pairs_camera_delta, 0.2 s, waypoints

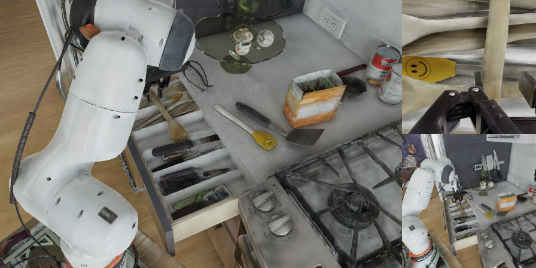R -168 -134 1254, -1 70 71, -86 35 -36, 42. Camera 762, 1 -66 -75

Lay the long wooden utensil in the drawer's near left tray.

position x=-2 y=+3 z=+20 rotation rx=+1.1 ry=+1.1 rz=-0.2 grip=-1
